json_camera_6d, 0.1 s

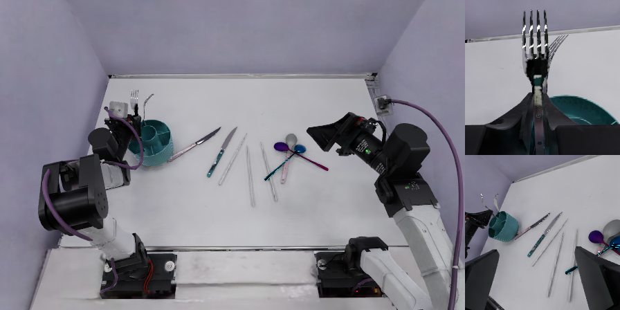R 231 -62 692, -53 -65 55, 72 0 69, 90. L -315 -123 888, 14 -84 52, 99 11 -8, 12. Camera 857, 0 -50 -87
{"right": {"position": [0.231, -0.062, 0.692], "rotation": [0.445, -0.763, -0.468, 0.725, -0.001, 0.689], "gripper": 0.090}, "left": {"position": [-0.315, -0.123, 0.888], "rotation": [-0.012, -0.528, -0.849, 0.991, 0.109, -0.082], "gripper": 0.012}}

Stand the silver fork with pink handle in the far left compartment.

{"right": {"position": [0.231, -0.062, 0.691], "rotation": [0.444, -0.763, -0.469, 0.725, -0.002, 0.689], "gripper": 0.090}, "left": {"position": [-0.314, -0.120, 0.891], "rotation": [-0.019, -0.544, -0.839, 0.989, 0.111, -0.094], "gripper": 0.000}}
